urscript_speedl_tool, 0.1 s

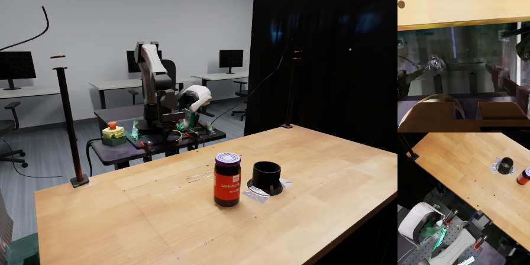R -153 386 1020, 9 98 -16, -86 0 -50, 2. Camera 400, 0 33 95, 100 0 0

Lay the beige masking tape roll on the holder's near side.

speedl(in_tool([0.004, 0.000, -0.029, 0.00, 0.00, 0.00]), a=5)
rq_move(255)
